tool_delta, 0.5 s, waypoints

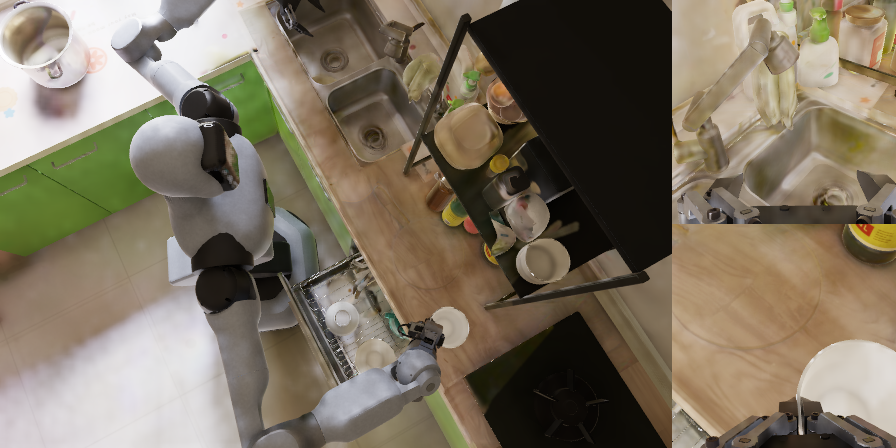R 264 1348 54, 30 85 43, 92 -14 -36, 4. L -53 1230 914, 77 56 -31, -38 1 -93, 90. Camera 1873, 0 97 24, 100 0 0

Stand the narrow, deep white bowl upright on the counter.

R509504536502500497496
